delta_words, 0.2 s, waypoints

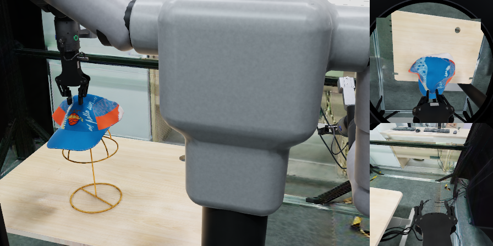R 470 601 1201, 11 57 81, 99 0 -14, 70. L -298 444 1088, 1 100 -5, 98 -2 -18, 22. Camera 781, 0 43 90, 100 0 0

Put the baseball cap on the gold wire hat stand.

L right 3 down 13 near 1 tipnear 1 cw 1 tipleft 1 close 11
